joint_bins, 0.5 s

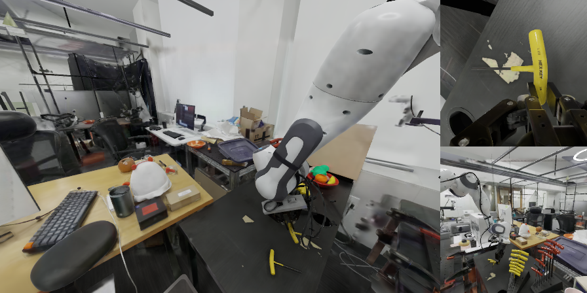R joints 38 59 -26 -112 29 137 45, 441 43 65, -40 -17 -90, 73 54 -43, 13. Camera 323 526 565, 70 -62 -36, -66 -75 1

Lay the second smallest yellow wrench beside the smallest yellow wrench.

127 137 130 136 131 129 129 0
